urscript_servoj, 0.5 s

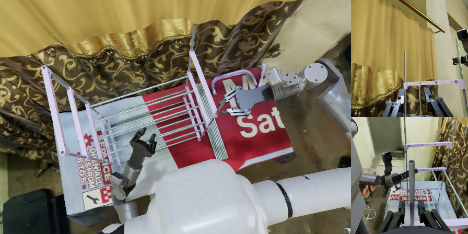R joints 108 95 -108 -118 79 4 68, 273 -138 564, -4 98 -18, 100 4 1, 21. L joints 41 3 -1 -120 -39 -32 -60, 272 96 462, 55 -55 63, -74 -67 7, 31. Camera 121 44 1231, 23 -6 -97, -25 -97 0
servoj([1.8861, 1.6513, -1.8817, -2.0582, 1.3738, 0.0679, 1.1931]) # right
rq_move(182) # right
servoj([0.7232, 0.0598, -0.0101, -2.0972, -0.6786, -0.5615, -1.0491]) # left
rq_move(147) # left

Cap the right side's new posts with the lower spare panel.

servoj([1.8927, 1.6687, -1.8731, -2.0184, 1.3721, 0.0723, 1.2509]) # right
rq_move(181) # right
